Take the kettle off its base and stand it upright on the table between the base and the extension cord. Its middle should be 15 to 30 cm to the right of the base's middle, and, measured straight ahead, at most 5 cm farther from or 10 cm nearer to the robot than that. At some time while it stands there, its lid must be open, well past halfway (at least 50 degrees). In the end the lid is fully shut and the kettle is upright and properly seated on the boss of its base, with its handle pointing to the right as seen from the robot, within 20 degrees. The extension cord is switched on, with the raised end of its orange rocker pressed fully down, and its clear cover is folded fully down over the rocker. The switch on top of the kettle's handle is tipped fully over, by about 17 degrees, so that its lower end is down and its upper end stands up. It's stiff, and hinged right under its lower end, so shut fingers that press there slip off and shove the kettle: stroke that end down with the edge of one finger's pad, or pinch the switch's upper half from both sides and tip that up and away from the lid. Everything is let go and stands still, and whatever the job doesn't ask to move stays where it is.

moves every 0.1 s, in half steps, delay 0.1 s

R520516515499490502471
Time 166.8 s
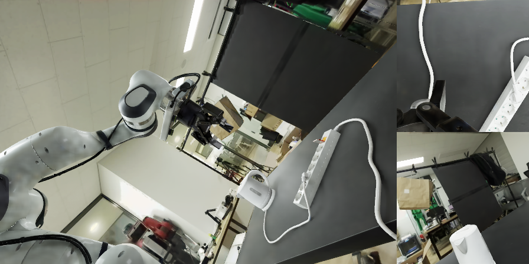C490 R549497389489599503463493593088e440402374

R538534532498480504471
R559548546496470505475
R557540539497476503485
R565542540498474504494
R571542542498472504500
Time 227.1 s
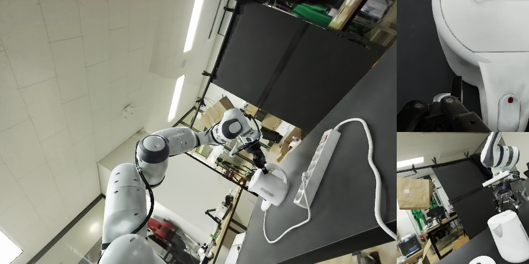C490 R575554497458585533565503576062e508447422

R501524518506500496500
R502524516506500496500
R504520515506500496500
R505516513506498496500
R508512512506498496500
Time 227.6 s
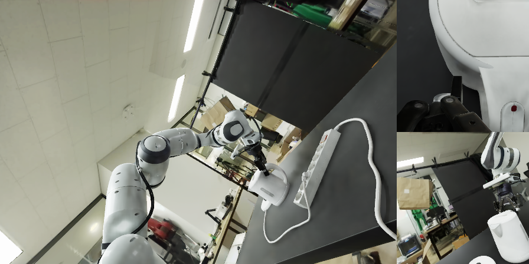C490 R574556498458585533565503576062e508448422

R508510512504498495500
R508510512504500495500
R508510512504500495500
R507510510
R504508506
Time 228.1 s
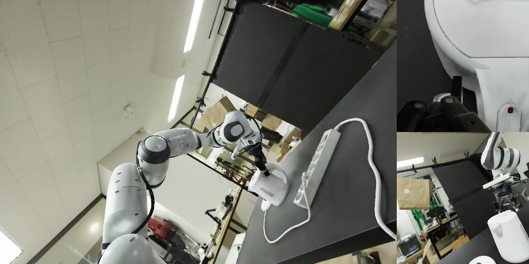C490 R575557499459585534565501576062e508448422

R504504502
R504500500
R503498497
R503498497
hold
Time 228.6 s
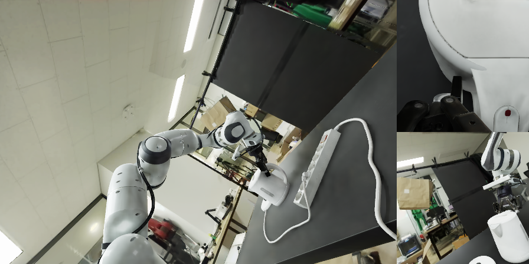C490 R575558499460585535565500576062e508449423

hold
hold
hold
R500496500500500500460
R500496500500500500460
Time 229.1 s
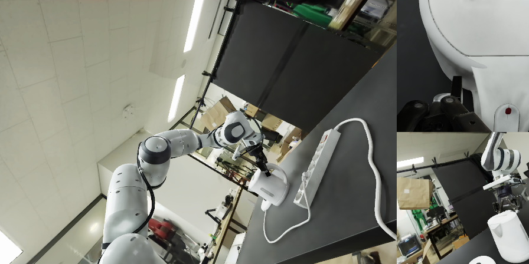C490 R575558499460585534565500576058e507449423

R500496500500500500460
R500498500500500500460
R499498502502500501460
R497498503501498503470
R497498503501498503479
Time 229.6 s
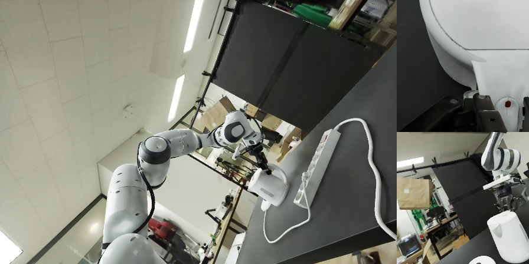C490 R576558499460585535565500576020e508449423

R497498503501498503481
R497498503501498503481
R497498503501498503481
R497498503
hold
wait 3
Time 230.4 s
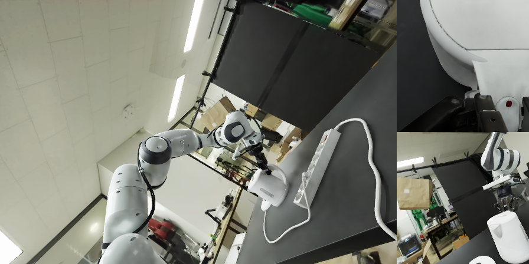C490 R575558499459585534564500577019e508449423

hold
R503484497
R506468496501502503490
R505442498
R507418499
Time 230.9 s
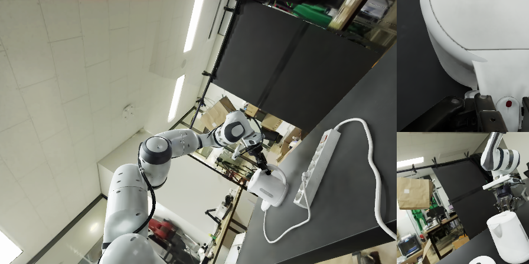C490 R575557500459584534564500577019e508449423

R501404507500508500490
R495396515498512499490
R481410538497520501490
R469428561497526501490
R464452556497526501490
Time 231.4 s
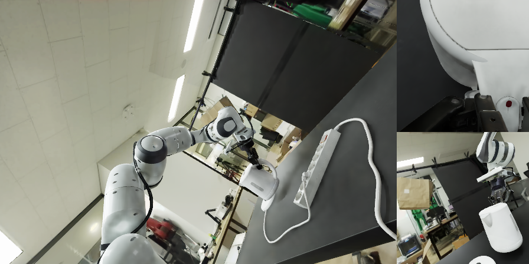C490 R576543505460584537567499574019e505445423

R462470566497530501490
R465482570498534499490
R468484573499538497490
R467484579499540497490
R465480579499540497490
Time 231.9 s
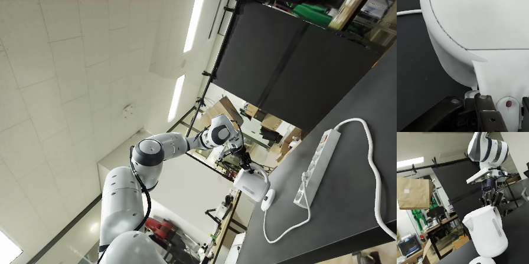C490 R570542519464584541576501565019e502444426

R468478571499538497490
R478478545499530497490
R483482534499526497490
R489488526501522498490
R493490525502522496490
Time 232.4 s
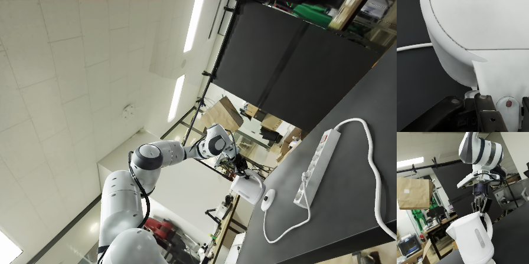C490 R564542532470584545585502553019e497443431

R494492524502520496490
R497490516502518496490
R499496513502514496490
R503500508502512496490
R506504507502512496490
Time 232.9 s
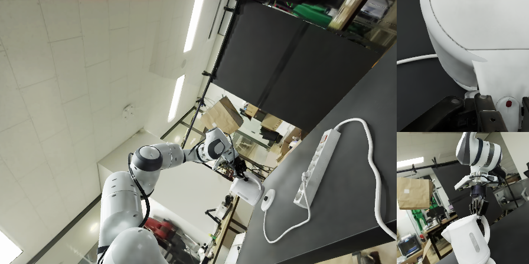C490 R562543536472584546587502549019e496444432

R507506510502512496490
R506508511502512496490
R505506513502510496490
R508500512502510496490
R509494510502510495490
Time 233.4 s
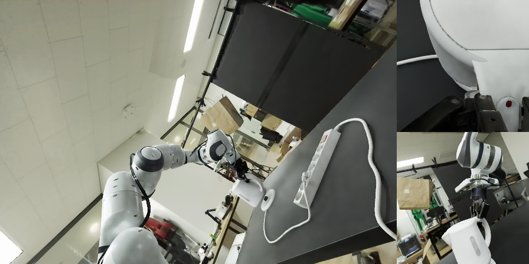C490 R562546536472584546587503549019e496445433

R513488510502510495490
R514486508502510495490
R512486507502510495490
R512486507502510495490
R508488506502508496490
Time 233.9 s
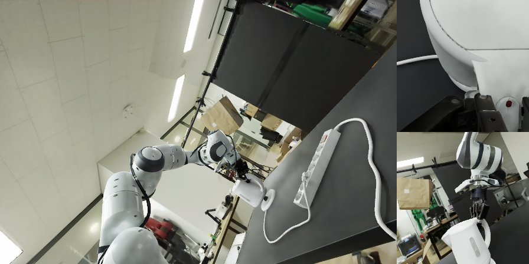C490 R563546537474584547588501547019e496445433

R502490501
R497492497
R495492496
R494494493
R494496493
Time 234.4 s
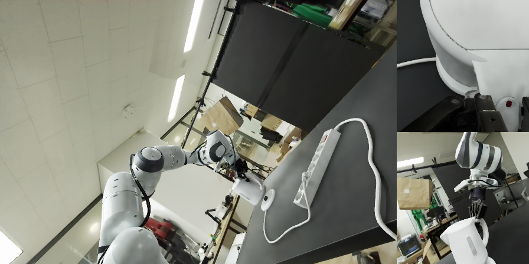C490 R564545538476584548589500545019e496445433

R496500494
R497502497
hold
hold
hold
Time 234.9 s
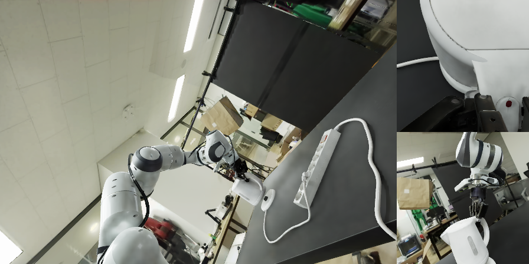C490 R563545537476584548590501545019e495443433

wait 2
R502506501
R503512499
R503514499500500500490
R503520497498502499490
R505522498
R504522500
R504524502
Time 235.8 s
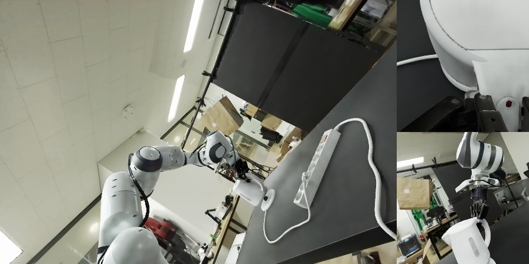C490 R563546536476585548590501544019e495444433

R505528502
R505526504
R507528505
R506530507
R508526508
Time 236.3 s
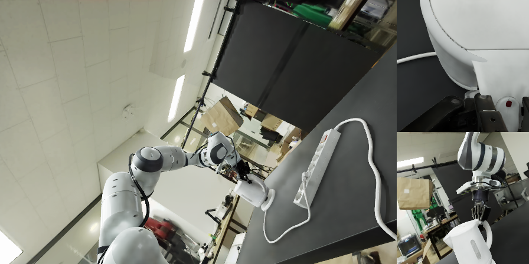C490 R562549536476585547590501543019e496444433

R508528508
R508528508
R508526508
R508528508
R508530508
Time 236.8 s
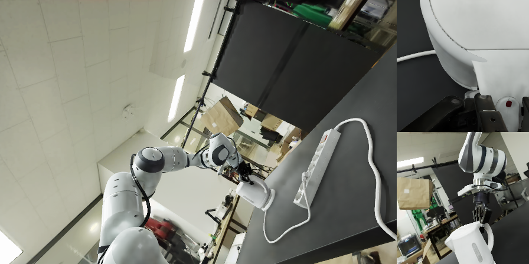C490 R562552536476585547590501543019e496445434

R509526509
R509522509
R509518509
R509516509
R509516509
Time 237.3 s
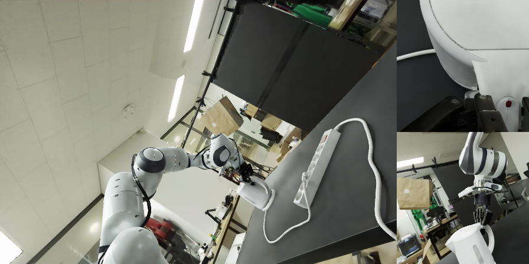C490 R562553536477585547590501543019e496446434

R509516509
R508514506
R507514503
R504514502
R503514499
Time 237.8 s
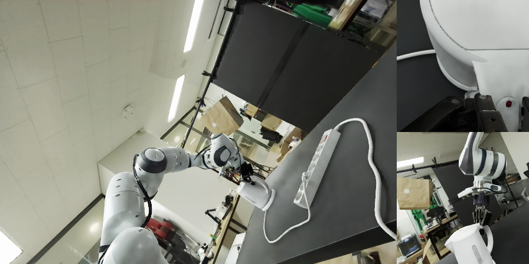C490 R563553537477585548590500543019e497447435

R500500500
R500500500500500500490
hold
hold
hold
R499500497500500500533
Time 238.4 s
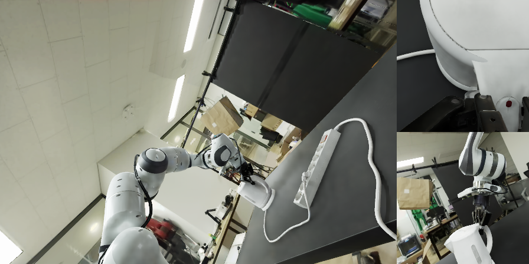C490 R564554537477585548590500543019e497448435

R499500497500500500533
R499500497500500500532
R499498497500500500523
R501496498500500500515
R501496498500500500506
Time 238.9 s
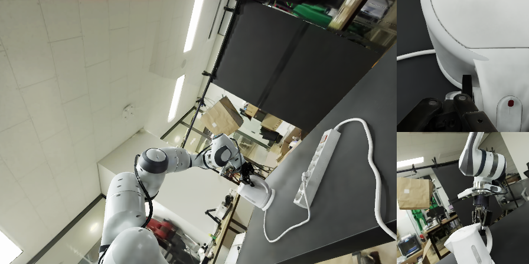C490 R564554538477584548590500544049e497448435

R499496497
R499498497
R497498497
R497498497
R497498497
R497498497
R497498497
R500480491
R503464484
R503448477498500499493
R501438472496500500493
R496436465489500500493
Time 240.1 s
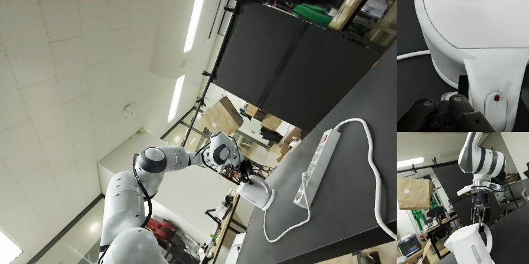C490 R566550538479584550590498543049e497446434

R491438461483500499500
R488458462482500501500
R486476468484502502500
R484494473488502503500
R485504476488502503500
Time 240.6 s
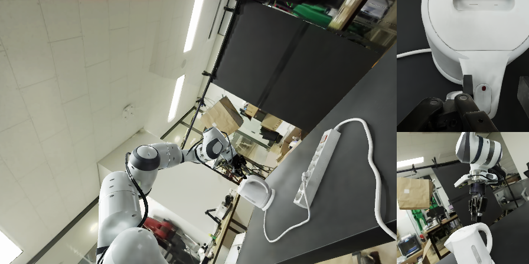C490 R567540535480585548590497544045e495441432

R484506477488502503500
R486504478488502501500
R488500484491502500500
R491496490
R494496493
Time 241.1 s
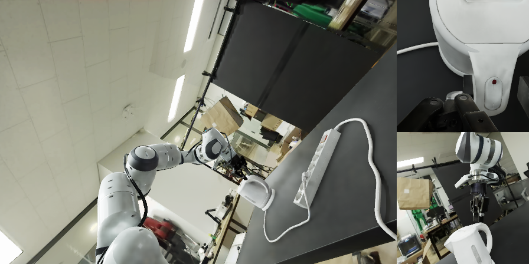C490 R565541533480587544590499543045e494440432

R500498496
hold
hold
hold
R500502504
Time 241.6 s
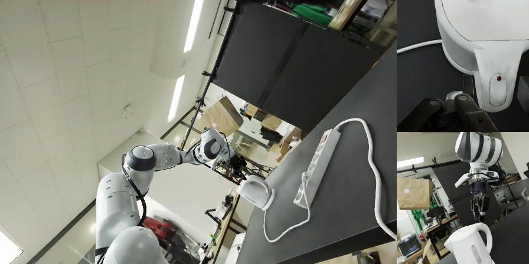C490 R565541532479588543590500543045e493439432

R500502504
R500500504
R500500504
R500500504
R500500504
R500500504
R502500505
R503500503
R503500503
R503500503
R503500503
R503506508
R506510511
R505512513
R508516517
R509518519
R511518520
R512516516
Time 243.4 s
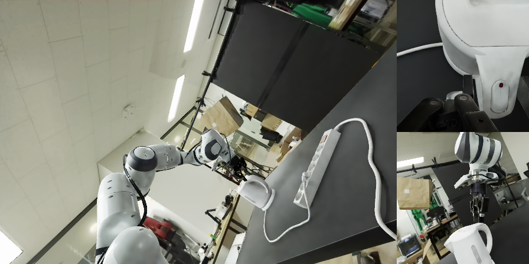C490 R564542534479587544590500543045e494440432

R511512514
R510508511
R509506509
R508506508
R507506505
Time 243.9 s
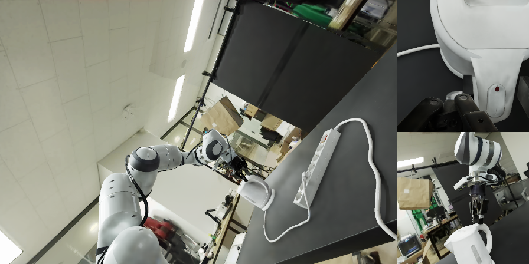C490 R565543535479587544590500543045e494442433

R505506504
R504504502
hold
hold
hold
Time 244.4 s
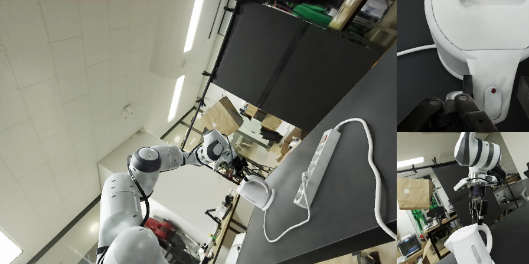C490 R565544536479587544590500543045e495443434

hold
R500498500502500501460
R500498500502500501460
R500498500502500501460
R500498500502500501468
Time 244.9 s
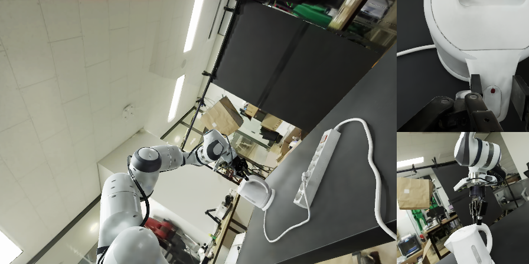C490 R566544536479588544590500543022e495443434

R498498499502500501477
R496502498501500503483
R496502498501500503483
R496502498501500503483
R496502498
R496502498
R496502498
R496500498
R496502498
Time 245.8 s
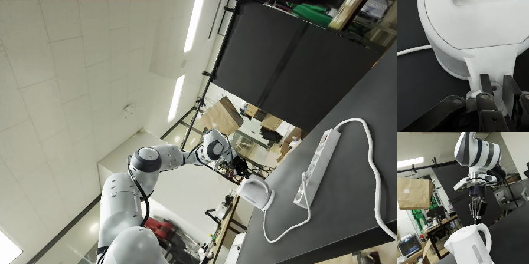C490 R566543536480587544591500542016e495443433

R496502498
R496502498
R496502498
R495502498
R495502498
R496502498
R496502498
R496502498
R496502498
R496500498
R496500498
R497500497507498503490
R497498497516498507490
R499496493525498513490
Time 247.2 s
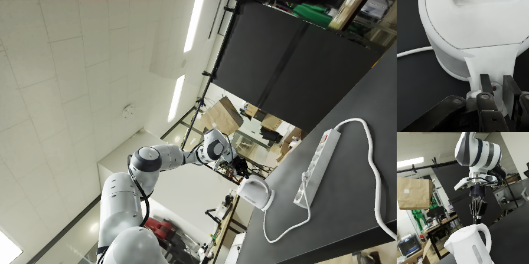C490 R566543536478585547590500543016e496443432

R500496491528500515490
R500496491528500515490
R500496491529500513490
R501496492529500513490
R501496492529500513490
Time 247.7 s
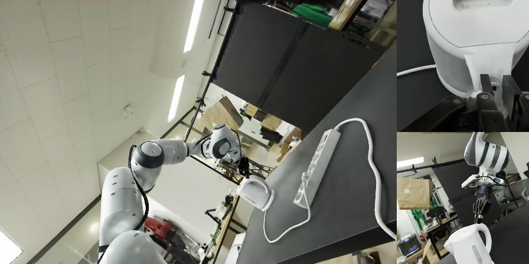C490 R566543534470572562591501542016e501443427

R502498495520500509490
R503498497511500505490
R503498499
R501496503
R504498502
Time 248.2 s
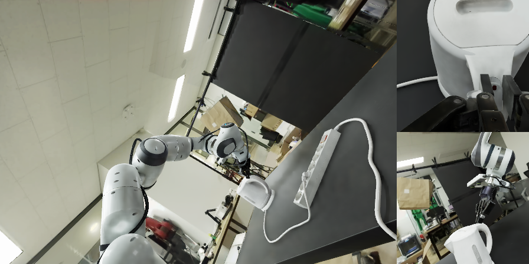C490 R566543534467565568590501543016e504444424

R504498500
R505498498
R505498498
R505498498
R505498498
R505498498
R505498498500500500529
R505498498500500500529
R505498498500500500528
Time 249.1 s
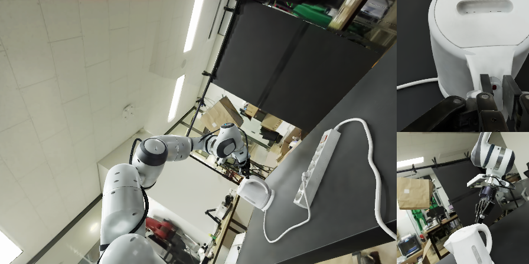C490 R566542534467565568590501543025e504444424

R504498500500500500519
R502498501500500500510
hold
hold
hold
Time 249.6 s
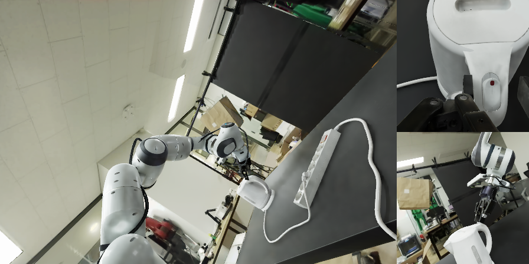C490 R566542534467565568590501543044e504444424

hold
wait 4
R506482485496500498517
R516464470493500497517
R515442461481500489514
R513426456470500484505
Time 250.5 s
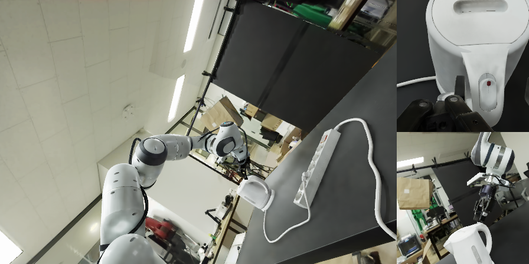C490 R568540533467566568590501543059e503443424

R504414460461500480500
R495412467455502478500
R489438475465502485500
R488466482478502490500
R492492483488502497500
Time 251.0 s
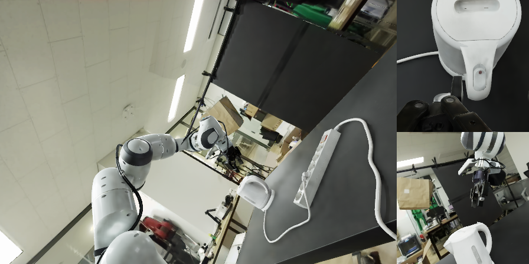C490 R569526529475581553590499544062e496435424

R498510479492502499500
R500512480494502499500
R498510486
R495504491
R493500497
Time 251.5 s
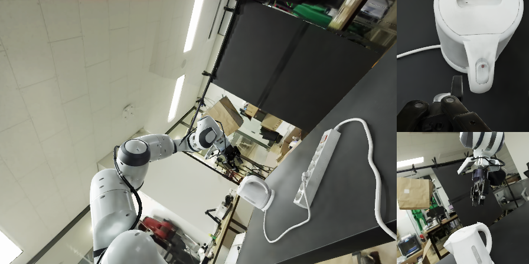C490 R570526526476583550590500543062e495434424

R494496499
R496494498
R499494497
R502496496
hold
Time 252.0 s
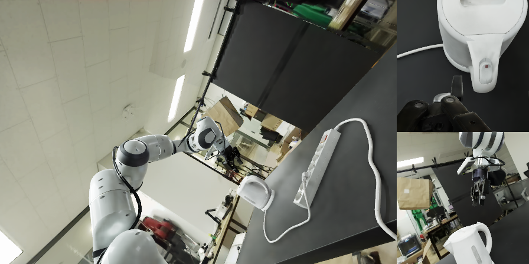C490 R569526526476584549590501543062e494433424

hold
hold
R503502503
R503502503
R503500503
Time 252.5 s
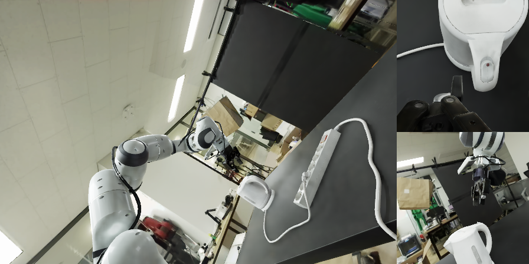C490 R568526526476584549590501543062e494433424

R503500503
R503500503
R503500503
R503500503
hold
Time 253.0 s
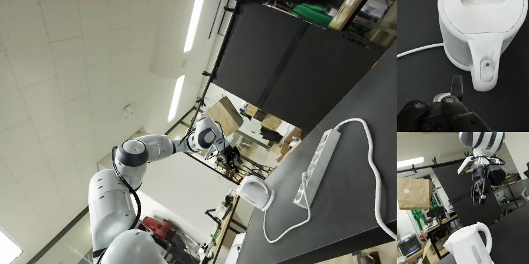C490 R569526526476584549590501543062e494433424

hold
hold
hold
hold
hold
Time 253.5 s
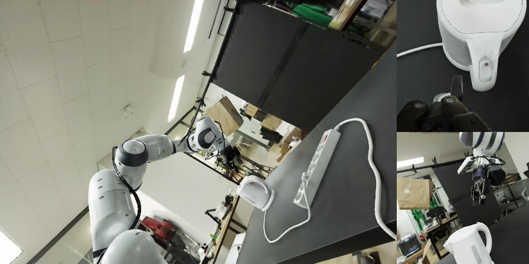C490 R569526526476584549590500543062e494433424

done
